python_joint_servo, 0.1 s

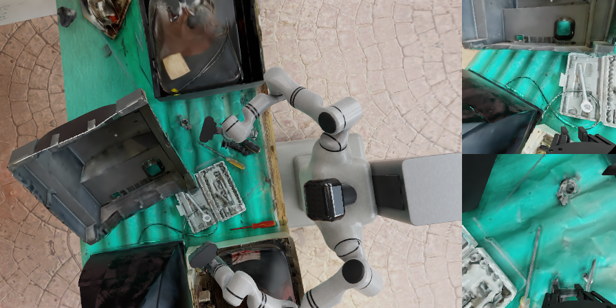R joints 30 94 -109 -91 -134 -92 238, 331 -253 63, 11 0 -99, -39 -92 -5, 28. L joints -53 -85 100 83 120 89 -158, 467 158 220, 36 -22 -91, -84 -50 -21, 21. Camera 319 -102 1511, 0 -6 -100, -99 13 -1
right.servo_j([0.520, 1.633, -1.904, -1.584, -2.335, -1.605, 4.158])
right.gripper.move(0.028)
left.servo_j([-0.930, -1.480, 1.739, 1.450, 2.103, 1.548, -2.765])
left.gripper.move(0.021)

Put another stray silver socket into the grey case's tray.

right.servo_j([0.582, 1.684, -1.949, -1.585, -2.376, -1.592, 4.160])
right.gripper.move(0.000)
left.gripper.move(0.020)
